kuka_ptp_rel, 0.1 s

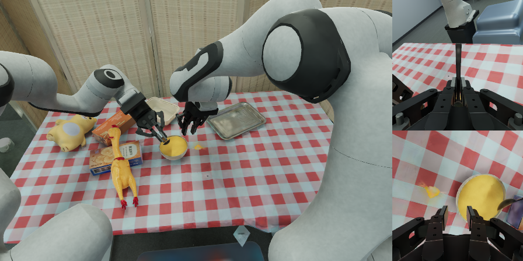R joints 1 26 22 -117 9 140 126, 538 9 108, -10 24 -97, -38 89 26, 30. L joints 47 52 -54 -103 -6 96 107, 475 107 144, -62 -62 -48, -51 79 -35, 6. Camera -100 -8 762, 70 -1 -72, -4 -100 -2

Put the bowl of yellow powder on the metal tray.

R: PTP_REL {A1 0.21, A2 0.79, A3 -0.04, A4 -0.01, A5 -0.23, A6 0.82, A7 0.16}
R: GRIP(29.8)
L: GRIP(0.1)
